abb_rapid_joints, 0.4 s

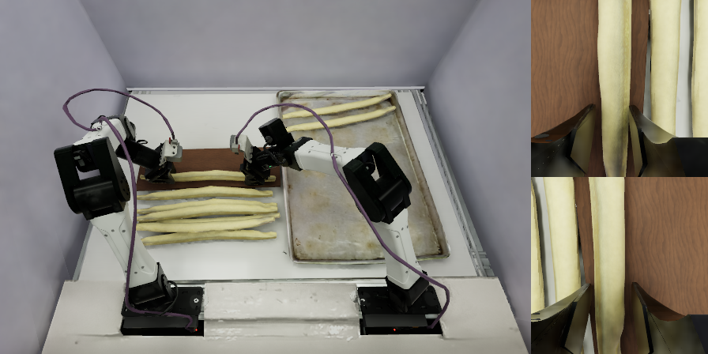R joints 38 129 90 -11 -35 -33, 369 95 35, 6 77 -63, 100 -9 -2, 41. L joints 16 121 87 -68 42 106, 370 327 41, 5 -68 -73, -100 -8 1, 35. Camera -109 45 859, 50 -1 -87, -1 -100 1
T_ROB_R: MoveAbsJ [38.1,128.5,89.8,-10.7,-34.6,-32.9], vmax, fine, tool0;
T_ROB_R: g_MoveTo 41.1;
T_ROB_L: MoveAbsJ [16.4,121.0,87.4,-67.5,41.9,106.4], vmax, fine, tool0;
T_ROB_L: g_MoveTo 34.6;

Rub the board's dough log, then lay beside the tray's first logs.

T_ROB_R: MoveAbsJ [38.2,128.3,89.9,-8.7,-35.5,-32.5], vmax, fine, tool0;
T_ROB_R: g_MoveTo 41.7;
T_ROB_L: g_MoveTo 33.9;
